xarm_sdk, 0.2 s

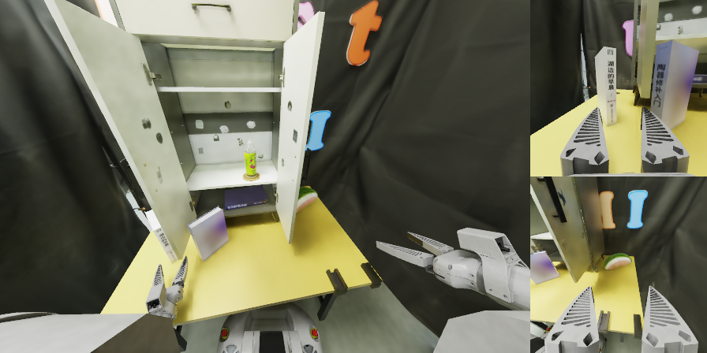R 194 -400 343, 84 22 -49, 25 -97 1, 119. L 261 432 95, 93 34 -10, 34 -94 1, 93. Base. Camera -115 24 765, 86 0 -51, 0 -100 0
right.set_servo_cartesian([194.1, -400.1, 342.7, 179.3, -60.7, 15.3])
right.set_gripper_position(842)
left.set_servo_cartesian([261.0, 432.5, 95.4, 172.3, -84.2, 27.8])
left.set_gripper_position(658)
base.move(0.0, 0.0, 0.0)

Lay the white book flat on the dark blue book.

right.set_servo_cartesian([194.1, -400.0, 342.7, 179.2, -60.6, 15.4])
left.set_servo_cartesian([264.1, 438.3, 97.9, 172.3, -84.4, 27.9])
left.set_gripper_position(668)
